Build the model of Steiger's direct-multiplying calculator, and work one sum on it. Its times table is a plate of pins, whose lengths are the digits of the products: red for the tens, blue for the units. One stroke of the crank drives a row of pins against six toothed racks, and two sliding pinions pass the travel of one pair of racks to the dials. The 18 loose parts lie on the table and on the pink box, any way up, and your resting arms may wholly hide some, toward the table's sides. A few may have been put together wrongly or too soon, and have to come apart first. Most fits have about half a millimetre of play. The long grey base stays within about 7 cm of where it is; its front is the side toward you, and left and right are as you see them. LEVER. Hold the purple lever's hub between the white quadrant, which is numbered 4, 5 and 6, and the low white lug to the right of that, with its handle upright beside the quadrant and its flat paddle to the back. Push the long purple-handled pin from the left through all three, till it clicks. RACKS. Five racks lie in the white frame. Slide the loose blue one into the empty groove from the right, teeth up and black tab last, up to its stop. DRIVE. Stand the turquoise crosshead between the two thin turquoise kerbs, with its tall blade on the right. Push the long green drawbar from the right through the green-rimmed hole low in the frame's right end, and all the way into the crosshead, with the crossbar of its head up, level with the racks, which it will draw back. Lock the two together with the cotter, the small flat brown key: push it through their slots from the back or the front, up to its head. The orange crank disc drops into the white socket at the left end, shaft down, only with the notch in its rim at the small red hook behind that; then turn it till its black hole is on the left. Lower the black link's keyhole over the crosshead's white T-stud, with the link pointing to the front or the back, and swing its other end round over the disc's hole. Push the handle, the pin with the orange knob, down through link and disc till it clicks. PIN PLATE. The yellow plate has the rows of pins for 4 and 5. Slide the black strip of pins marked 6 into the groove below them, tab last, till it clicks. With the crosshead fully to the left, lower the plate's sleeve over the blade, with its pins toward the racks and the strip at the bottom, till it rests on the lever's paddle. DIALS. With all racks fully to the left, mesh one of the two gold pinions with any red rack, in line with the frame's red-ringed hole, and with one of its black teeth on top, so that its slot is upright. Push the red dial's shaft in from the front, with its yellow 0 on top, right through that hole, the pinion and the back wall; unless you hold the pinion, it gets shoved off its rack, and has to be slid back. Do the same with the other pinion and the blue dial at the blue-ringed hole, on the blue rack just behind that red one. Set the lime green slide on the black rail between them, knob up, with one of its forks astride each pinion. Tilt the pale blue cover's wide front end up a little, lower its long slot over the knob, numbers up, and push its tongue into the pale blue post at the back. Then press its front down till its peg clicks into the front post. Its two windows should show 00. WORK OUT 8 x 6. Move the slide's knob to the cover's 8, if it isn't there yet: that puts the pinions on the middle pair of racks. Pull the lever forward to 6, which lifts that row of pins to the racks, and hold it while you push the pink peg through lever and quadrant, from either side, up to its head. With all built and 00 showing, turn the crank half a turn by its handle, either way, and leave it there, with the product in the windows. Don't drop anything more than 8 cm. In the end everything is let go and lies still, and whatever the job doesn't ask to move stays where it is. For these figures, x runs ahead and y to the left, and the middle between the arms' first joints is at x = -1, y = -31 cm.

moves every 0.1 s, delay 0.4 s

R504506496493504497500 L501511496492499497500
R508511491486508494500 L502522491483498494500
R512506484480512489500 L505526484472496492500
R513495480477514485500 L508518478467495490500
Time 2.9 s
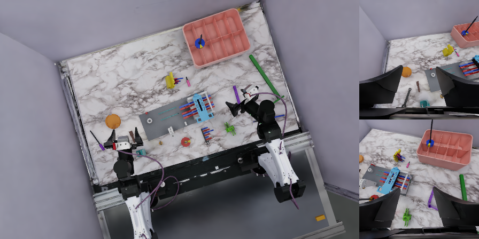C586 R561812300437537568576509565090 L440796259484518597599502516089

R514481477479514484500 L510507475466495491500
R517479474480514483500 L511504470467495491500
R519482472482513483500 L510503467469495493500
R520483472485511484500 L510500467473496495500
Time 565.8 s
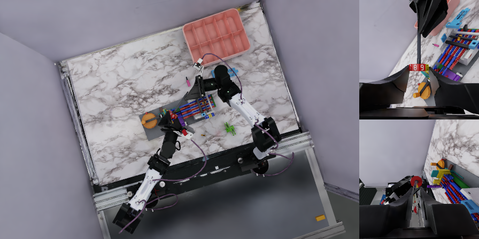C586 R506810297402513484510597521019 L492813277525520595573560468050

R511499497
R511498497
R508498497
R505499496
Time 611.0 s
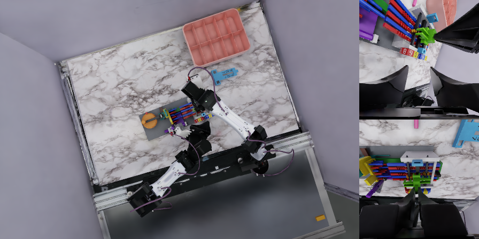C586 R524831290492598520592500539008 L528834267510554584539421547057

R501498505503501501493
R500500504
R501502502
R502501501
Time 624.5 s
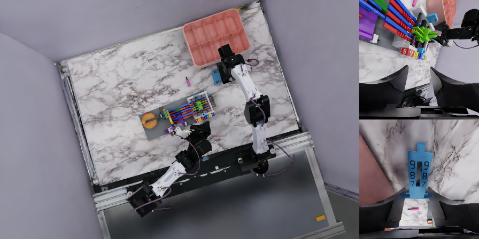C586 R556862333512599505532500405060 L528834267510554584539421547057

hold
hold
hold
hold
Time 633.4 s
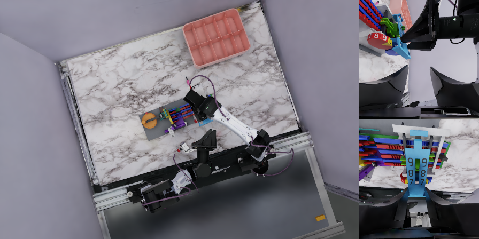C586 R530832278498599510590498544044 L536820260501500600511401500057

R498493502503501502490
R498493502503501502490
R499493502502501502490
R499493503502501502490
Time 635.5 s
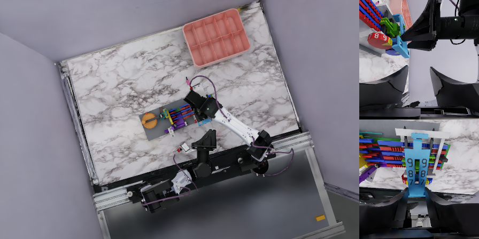C586 R528830279494599513590500544044 L536820260501500600511401500057

R506511497495500495490
R506511497495500495490
R506511496495500495490
R505511496495500495490
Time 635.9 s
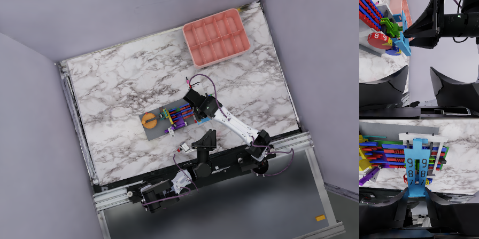C586 R528829280494599513590500543044 L536820260501500600511401500057

R505510496495500496490
R504507496496500497490
R503503496497499498490
R502500496
R501500497
hold
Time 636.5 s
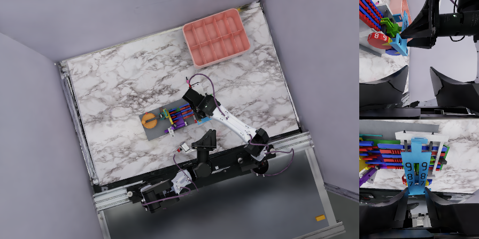C586 R529832280498599511590498543044 L536820260501500600511401500057

hold
hold
hold
R500498499500500499490
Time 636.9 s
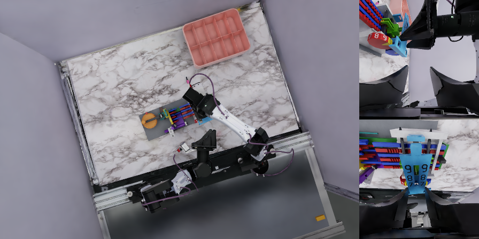C586 R530832280499600509590497543044 L536820260501500600511401500057

R502497497499501498490
R502496497499501497490
R501496499500502496490
R497493501501502497490
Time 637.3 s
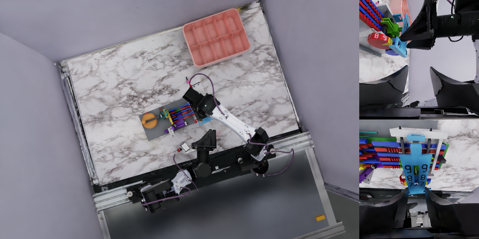C586 R530832280500600509590496543044 L536820260501500600511401500057

R496492502502503498490
R494493502502503499490
R494494502503503499490
R494495502504502500490
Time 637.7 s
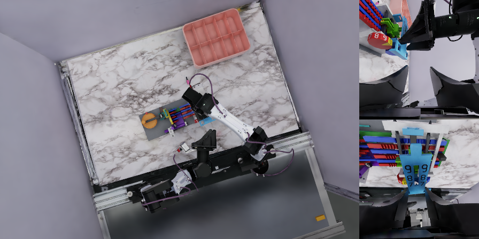C586 R531833278504600505590494543044 L536820260501500600511401500057

R495495502504502500490
R496495501504501501490
R496495502504501501490
R495495502505501501490
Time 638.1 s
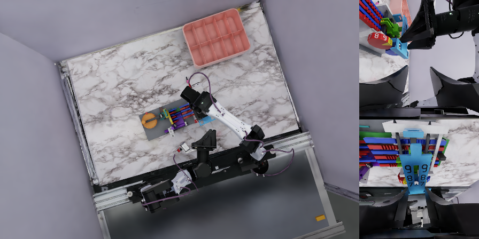C586 R531832279507600503590493542044 L536820260501500600511401500057

R496495503504501501490
R497496503504501501490
R499497504503501501490
R500498503
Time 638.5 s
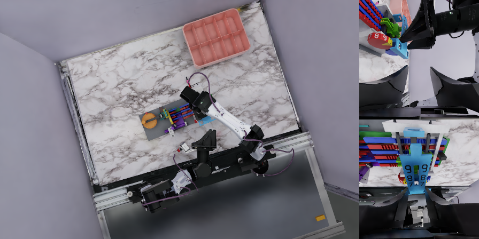C586 R530832278507600503590492542044 L536820260501500600511401500057

R499498502
R499498501
R499498501
R499498501
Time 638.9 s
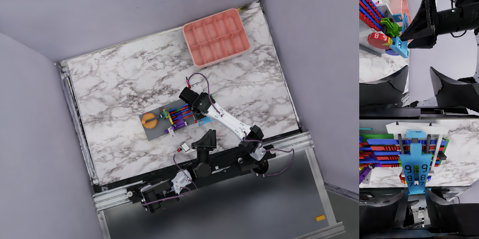C586 R530831279507600506591491541044 L536820260501500600511401500057

R499498501
R499498500
hold
hold
hold
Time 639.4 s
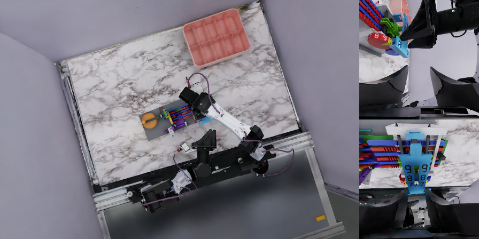C586 R530832279507600506591491541044 L536820260501500600511401500057

hold
R502499498498500500490
R504499496496500499490
R504503496496500499490
R503505496496500499490
R503509496495500498490
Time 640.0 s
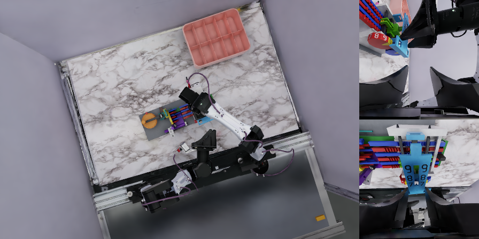C586 R529831279507600507591491541044 L536820260501500600511401500057

R504512496494500498490
R504515496493500497490
R504518496492500497490
R504520496492500496490
R504522496491500496490
R504521496492500496490
R504521497492500496490
R504520497492500495490
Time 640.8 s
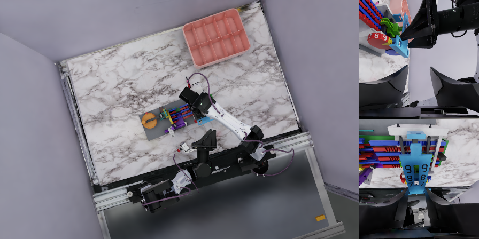C586 R529831279506600506591492541044 L536820260501500600511401500057

R504519497493500495490
R504519497493500495490
R504519497493500495490
R504518497493500496490
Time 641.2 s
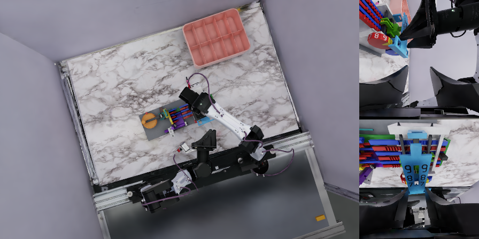C586 R529832278506600505591492541044 L536820260501500600511401500057

R504514497495500497490
R503507497497499498490
hold
hold
hold
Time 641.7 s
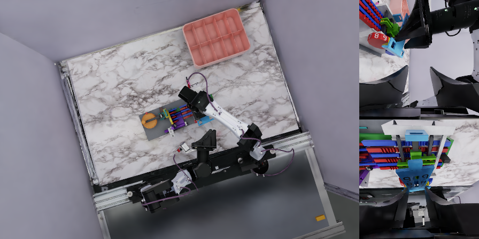C586 R530836278510600501591491541044 L536820260501500600511401500057

R501501500500500500505
hold
hold
hold
